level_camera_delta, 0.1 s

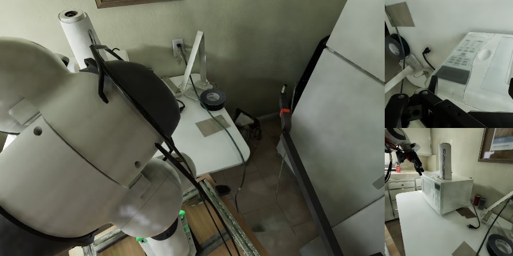R -351 503 576, 35 82 45, -88 45 -16, 88. Camera 862, 0 74 67, 100 0 0

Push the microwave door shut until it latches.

done
